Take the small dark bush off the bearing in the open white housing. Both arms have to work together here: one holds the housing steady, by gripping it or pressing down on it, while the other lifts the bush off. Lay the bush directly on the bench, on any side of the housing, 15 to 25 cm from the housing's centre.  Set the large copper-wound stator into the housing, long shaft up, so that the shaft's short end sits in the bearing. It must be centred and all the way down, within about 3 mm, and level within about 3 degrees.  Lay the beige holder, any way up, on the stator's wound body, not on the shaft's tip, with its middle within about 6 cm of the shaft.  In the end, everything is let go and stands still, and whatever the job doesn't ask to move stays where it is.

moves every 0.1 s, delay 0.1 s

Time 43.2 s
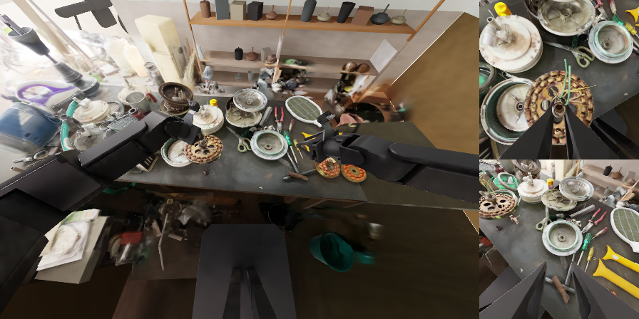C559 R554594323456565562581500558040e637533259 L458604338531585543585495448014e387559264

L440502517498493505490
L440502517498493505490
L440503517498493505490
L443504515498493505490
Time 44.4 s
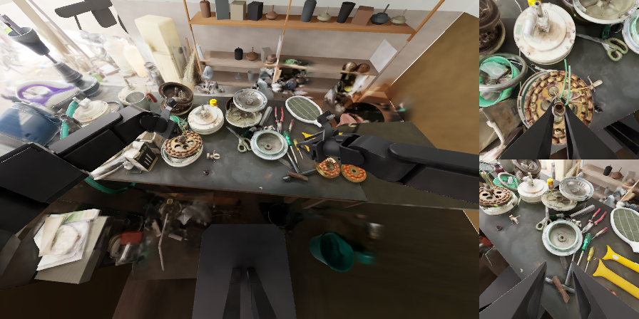C559 R554594323456565562581500558040e637533259 L434607347526586543587499450014e381552261

L475514499497495503490
L476516499497495502490
L476515498497495502490
L478513496496495502490
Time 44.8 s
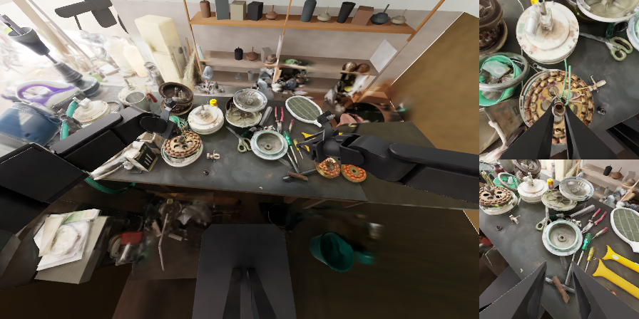C559 R554594323456565562581500558040e637533259 L432609348525586544587500451014e381552261

L479511496496496502490
L479510497497496502490
L478509497497496502490
L478509497497495502490
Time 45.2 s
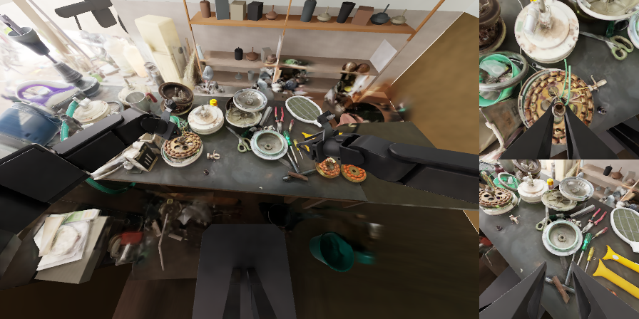C559 R554594323456565562581500558040e637533259 L433610348525587544587500451014e381552261

L481508497497496502490
L486504497498498502490
L487503498498498502490
L489502499
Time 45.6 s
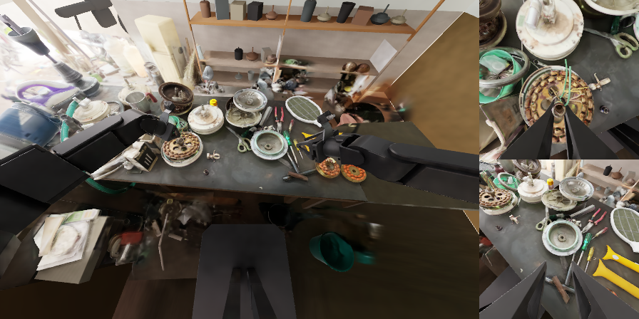C559 R554594323456565562581500558040e637533259 L430612347523588542588500452014e381552261

L495500500
L503497501
L506497501
L506497500
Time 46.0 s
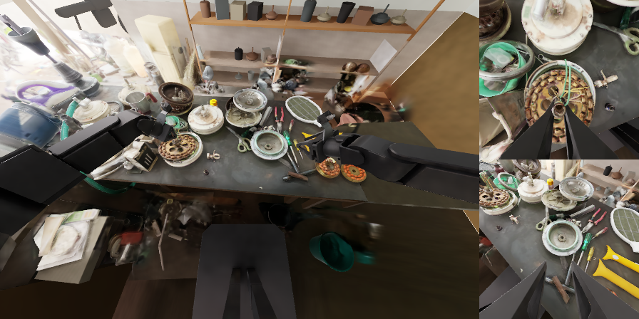C559 R554594323456565562581500558040e637533259 L426613347520589541589501454014e380551260

L506497501
L506497501
L504498501
L503498501
L502499501
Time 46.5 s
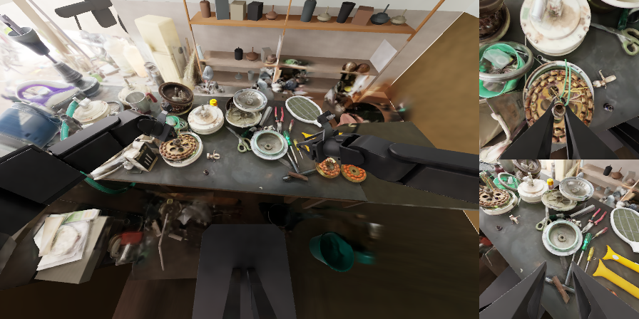C559 R554594323456565562581500558040e637533259 L427612347521589541589501454014e380551260

L502499501
L501498501
hold
hold
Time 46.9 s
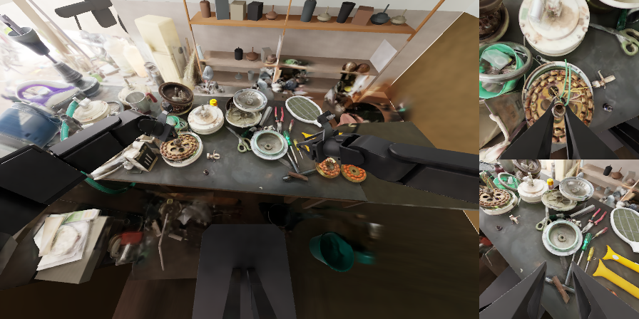C559 R554594323456565562581500558040e637533259 L428612347521588541588500453014e381551260

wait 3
L500497503
L501495505499500500490
L501496504
L499498503
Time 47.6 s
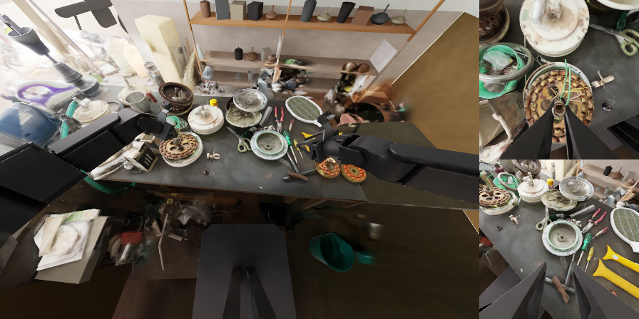C559 R554594323456565562581500558040e637533259 L428611347521589541588500453014e381551261

L498502501
L497503500
L497503500
L497503500
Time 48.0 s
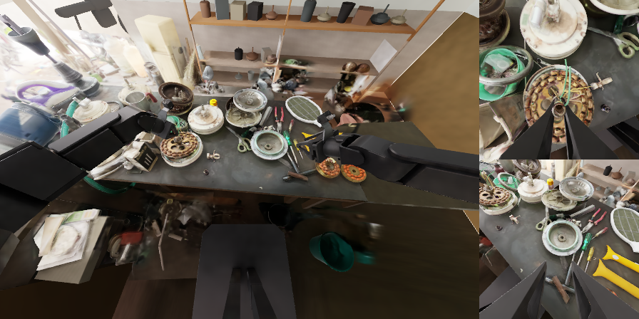C559 R554594323456565562581500558040e637533259 L429610348522588541588500453014e381551261

L497503500
L498502500
hold
hold
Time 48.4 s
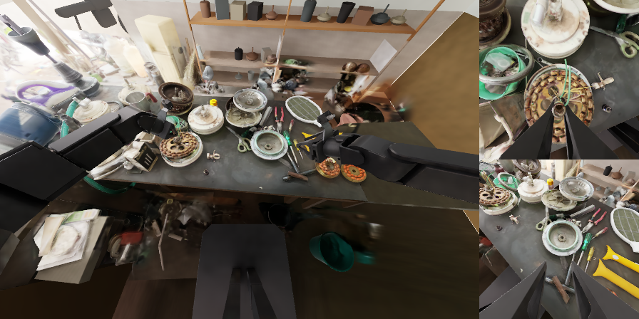C559 R554594323456565562581500558040e637533259 L428611348521589541589500454014e381551261

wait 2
L501504498
L501507496
L501509496
L500511496
L500510498
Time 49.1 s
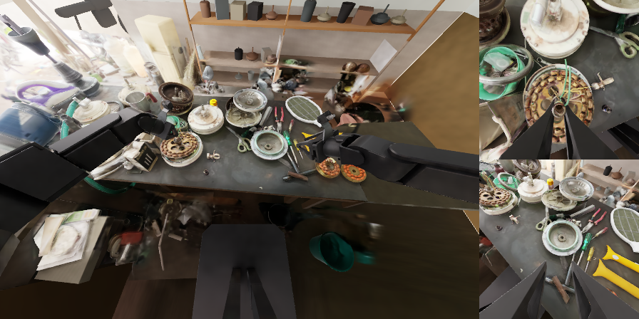C559 R554594323456565562581500558040e637533259 L428612348522588541589500454014e381551261

L499509500
L500508501
L500508503
L500507502501500501490
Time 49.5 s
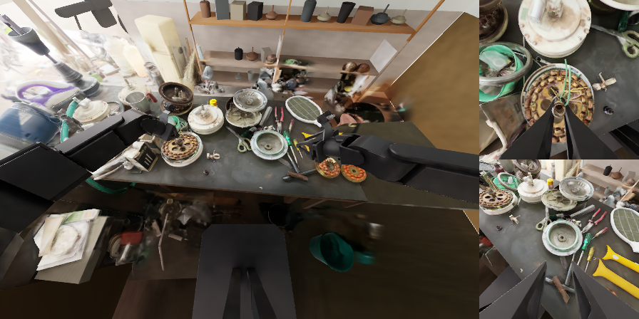C559 R554594323456565562581500558040e637533259 L428614349522589541589499454014e382552262

L499505502503500501490
L500505500505500500490
L500507496505500500490
L501507493506501499490
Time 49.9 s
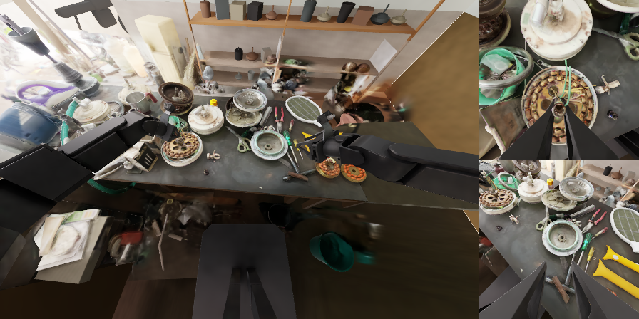C559 R554594323456565562581500558040e637533259 L428615350522586545589501454014e382553262

L501504492506501499490
L500501492506501499490
L500500492506501499490
L501497495504501500490
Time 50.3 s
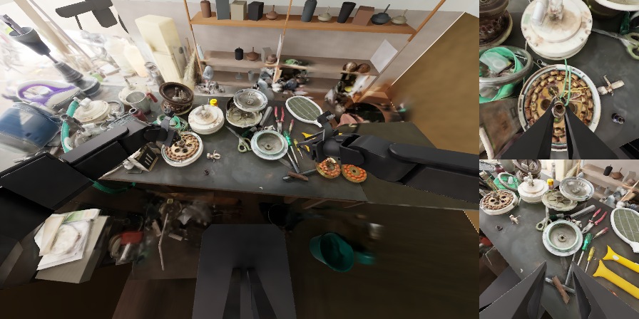C559 R554594323456565562581500558040e637533259 L428618348524582552589503454014e382555259

L501496496
L501495498
L501495498
L501495498
L501495498
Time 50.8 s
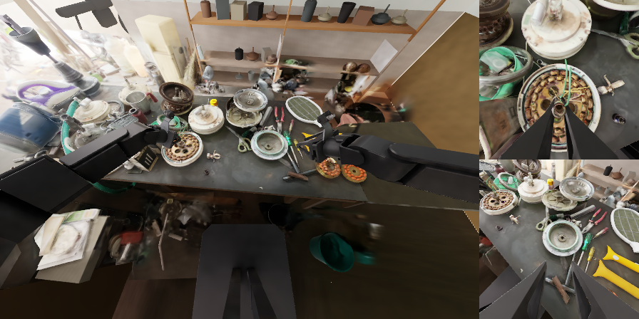C559 R554594323456565562581500558040e637533259 L428619348523582553589504454014e381555258

L500496498
L500497499
L500498500
hold
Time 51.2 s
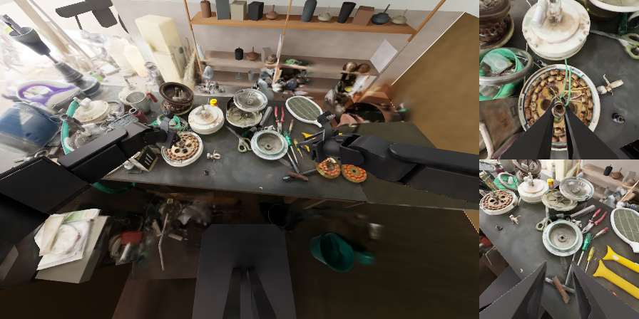C559 R554594323456565562581500558040e637533259 L428618347524581553589504454014e381555257

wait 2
L500502499501500500490
L501504497
L501507496
L501509496
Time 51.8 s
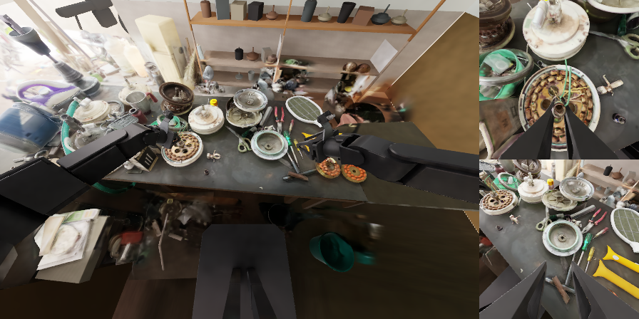C559 R554594323456565562581500558040e637533259 L428618347524580555589505454014e381555257

L501511497
L501512499
L501514499
L500515500
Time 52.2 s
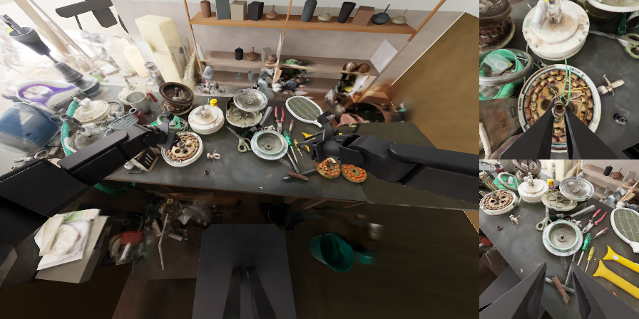C559 R554594323456565562581500558040e637533259 L428619347524580555588506454014e381555256

L500514499
L500511499
L502509499
L501508499
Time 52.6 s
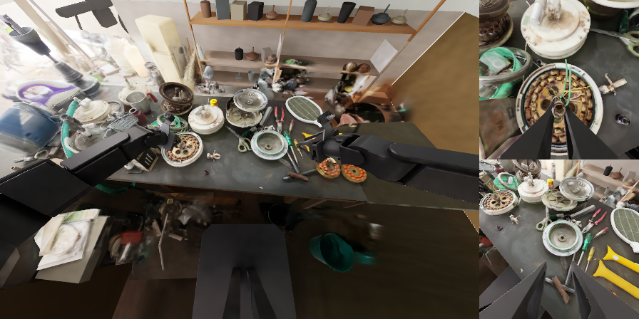C559 R554594323456565562581500558040e637533259 L428620347524580555588505454014e381556256

L502508499
L502508499
L500507499
L500506499
L500506499
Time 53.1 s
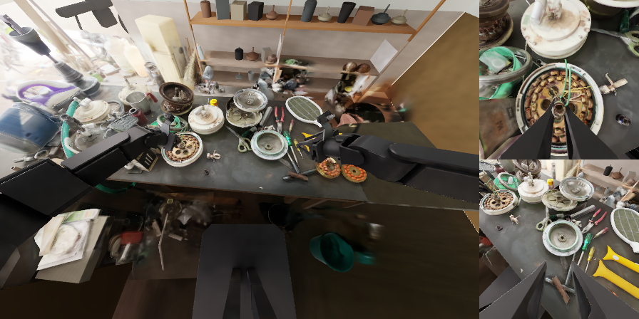C559 R554594323456565562581500558040e637533259 L428621347524580555589505454014e381556257

L500505499
L500504499
L500504499
L500504499
L500504499
L500504498
L500504498
L500504498
L499504498
L500503498
L501503498
L501503498500500500524
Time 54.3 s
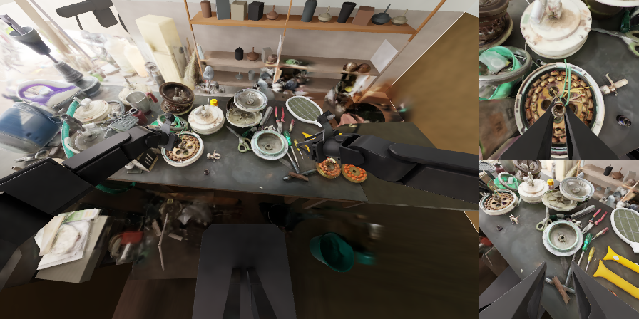C559 R554594323456565562581500558040e637533259 L428621347524580555589505454014e382556257

L501503498500500500524
L502503496499501500521
L499503494
L496503495
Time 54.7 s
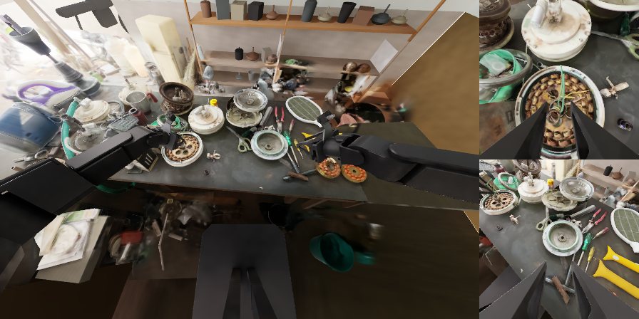C559 R554594323456565562581500558040e637533259 L429621349524579557589506454036e382557257

L496503495
L497502497
L495490492
L492480487
L491469484
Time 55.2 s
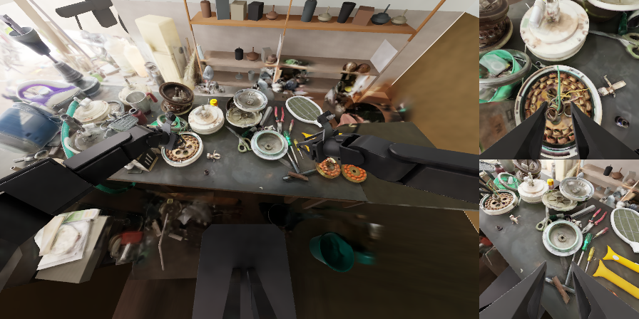C559 R554594323456565562581500558040e637533259 L429617347524579556588506453036e380554256

L490468481
L499477485500503500500
L504485490500506501500
L508494494498512501500
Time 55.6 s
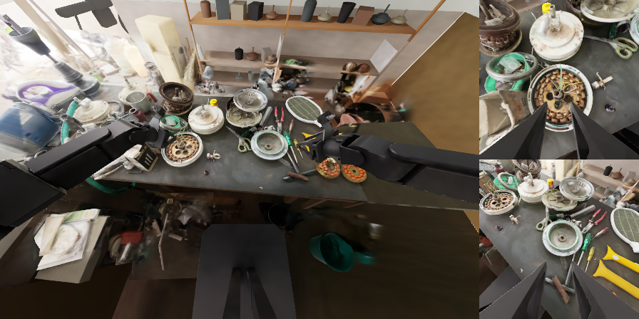C559 R554594323456565562581500558040e637533259 L427608341525580555587507451036e376548252

L509495496498517501500
L503496502499516502500
L498500505498514503500
L500503504497515503500
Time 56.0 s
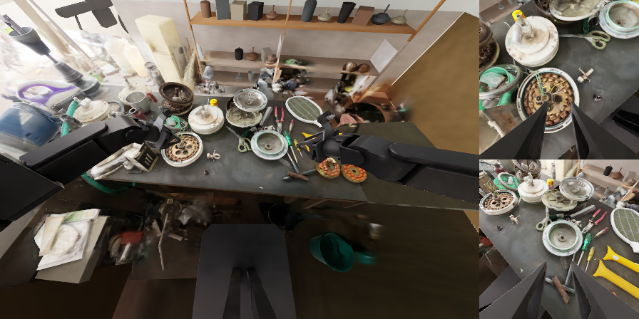C559 R554594323456565562581500558040e637533259 L434606338539581543570505428036e376546255

L504503506498516503500
L509503506499516502500
L512504505498516501500
L510504505498516502500
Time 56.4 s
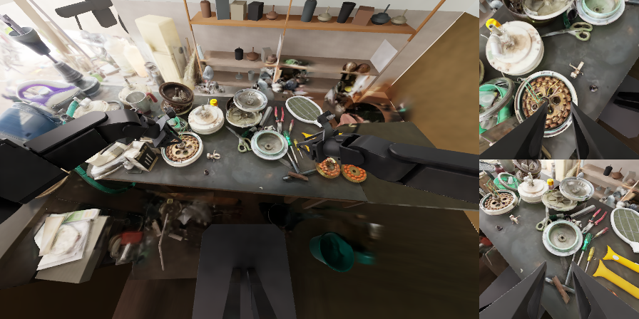C559 R554594323456565562581500558040e637533259 L437607338545583532551505414036e378545260

L508503507498516502500
L509503506498517502500
L509505506498516502500
L510505506498516501500
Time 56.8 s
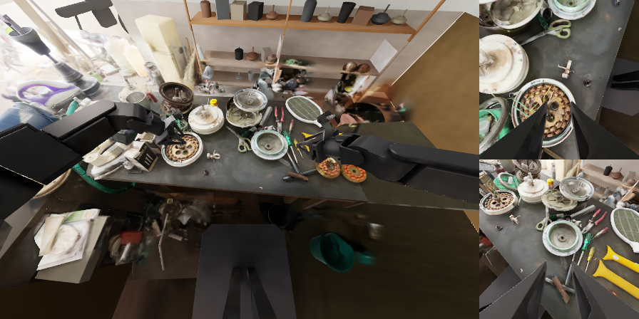C559 R554594323456565562581500558040e637533259 L442608338550585515523503403036e383544269

L509506506498516502500
L509505506497515502500
L510505505497515502500
L517511506499508501500
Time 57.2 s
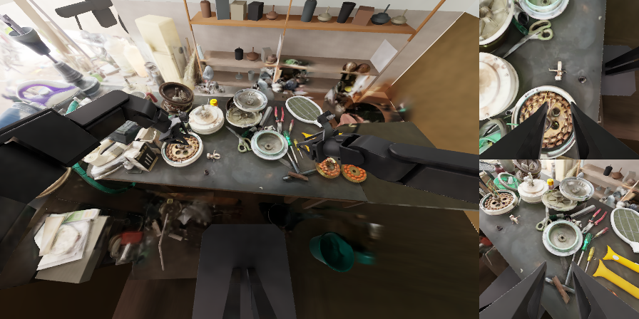C559 R554594323456565562581500558040e637533259 L445610337550587501500501400036e388545277

L523515506
L525524501
L525531499e517512511
L521530495497500499500e515510509
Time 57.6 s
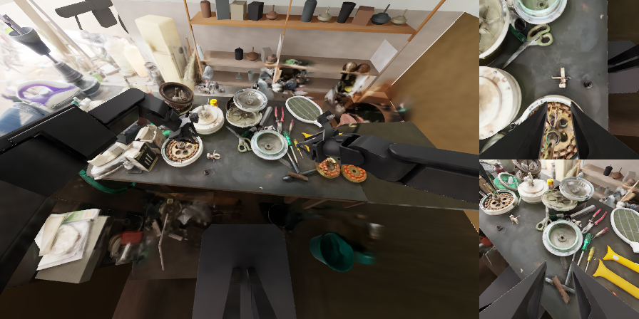C559 R554594323456565562581500558040e637533259 L453614341550587501496503400036e394547282

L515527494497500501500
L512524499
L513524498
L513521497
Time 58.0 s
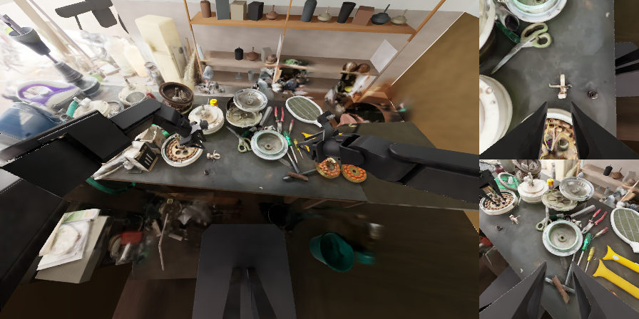C559 R554594323456565562581500558040e637533259 L459622341550587500496502400036e399550285

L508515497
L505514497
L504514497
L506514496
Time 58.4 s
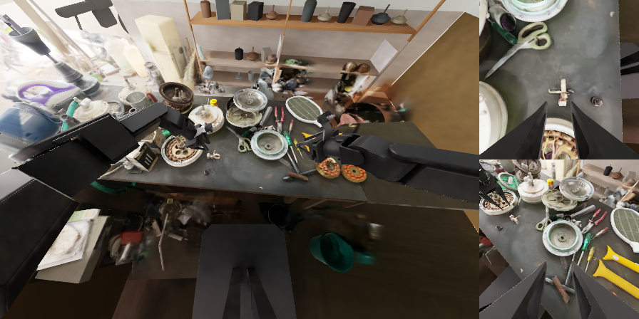C559 R554594323456565562581500558040e637533259 L462626341550587500496502400036e402553286

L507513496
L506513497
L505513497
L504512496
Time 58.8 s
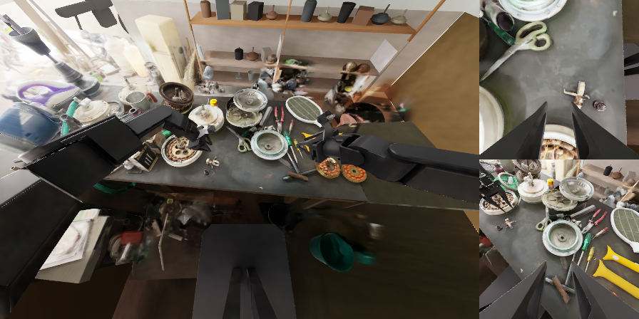C559 R554594323456565562581500558040e637533259 L464628341550586500496502400036e403554287

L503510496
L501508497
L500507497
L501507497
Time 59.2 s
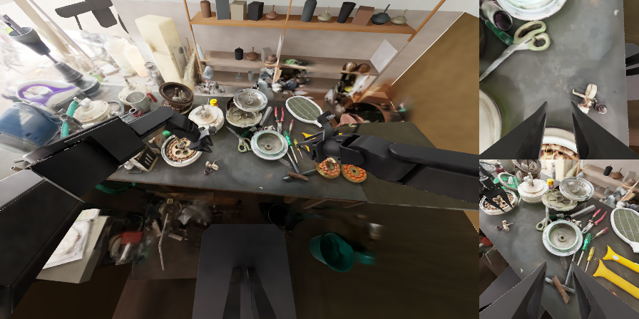C559 R554594323456565562581500558040e637533259 L465629341550586500496502400036e404555287

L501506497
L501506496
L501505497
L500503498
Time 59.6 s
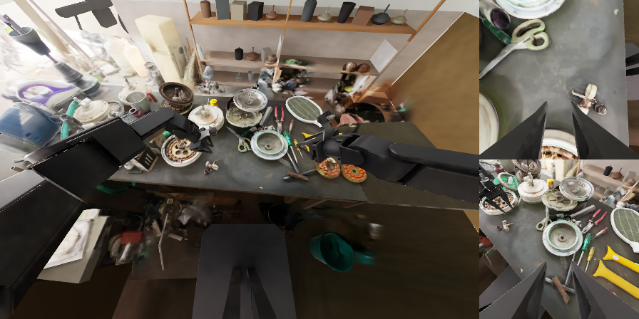C559 R554594323456565562581500558040e637533259 L465630340550587499496501400036e405555287

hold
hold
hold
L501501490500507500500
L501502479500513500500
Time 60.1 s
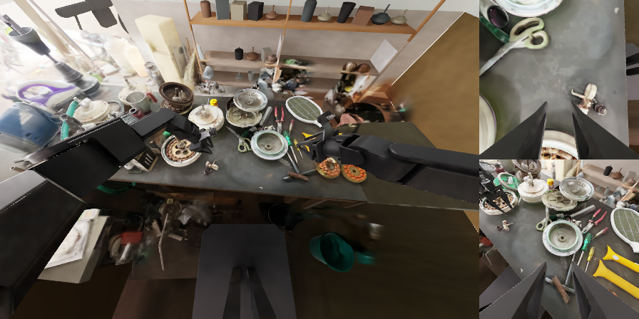C559 R554594323456565562581500558040e637533259 L465631340550587498495501400036e405555287

L501502471500516500500
L501499469501518500500
L498502470500517500500
L498505474500516500500
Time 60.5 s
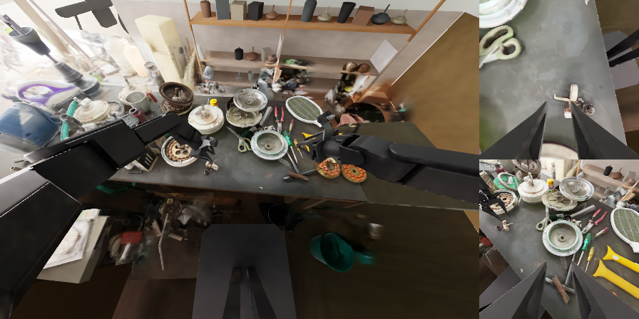C559 R554594323456565562581500558040e637533259 L466634329548587488473501404036e404555287

L500502485500510500500
L503504492500504500500
L505507496
L504509496
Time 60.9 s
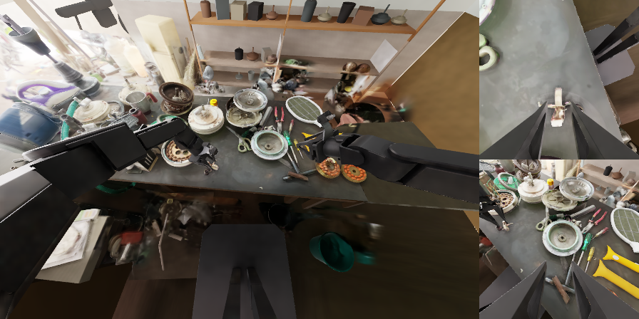C559 R554594323456565562581500558040e637533259 L467637323546587482463500407036e405555287

L506508494
L506507495
L504506499
L503507499
